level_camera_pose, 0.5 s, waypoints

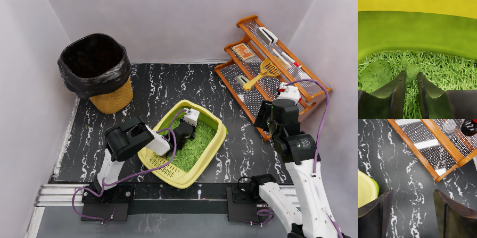R 316 683 404, 19 53 83, 97 0 -23, 55. L 60 928 510, 44 33 84, 89 -1 -46, 17. Camera 956, -1 86 50, 100 1 0
R579671351519553583597500477055 L515732378544533584589499454017

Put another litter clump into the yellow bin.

R579671351519552583597500478056 L514724376544534583588500453010
